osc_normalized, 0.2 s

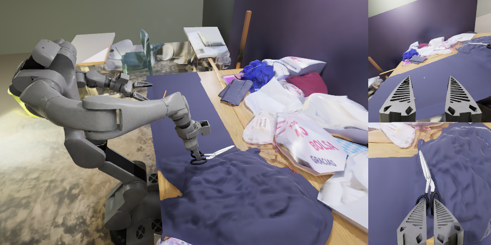R 558 -218 121, 29 1 -96, 4 -100 0, 22. L 359 260 191, 92 0 -39, -13 -95 -29, 119. Camera 380 -853 938, 12 73 -67, 99 -17 0

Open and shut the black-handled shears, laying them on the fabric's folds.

[0.082, -0.331, -0.012, 0.000, -0.005, -0.068, 1.00, 0.000, 0.000, 0.000, 0.000, 0.000, 0.000, -0.98]
